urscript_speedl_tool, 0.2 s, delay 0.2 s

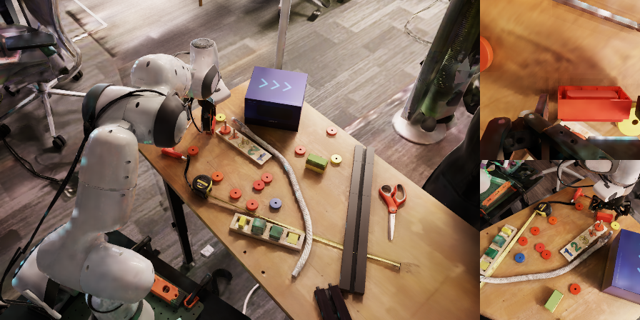R -105 1118 1064, 0 100 0, 11 0 99, 82. Camera 1135, 0 78 63, 100 0 0

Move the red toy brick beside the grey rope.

speedl(in_tool([0.001, 0.000, -0.005, 0.00, 0.00, 0.00]), a=5)
rq_move(124)
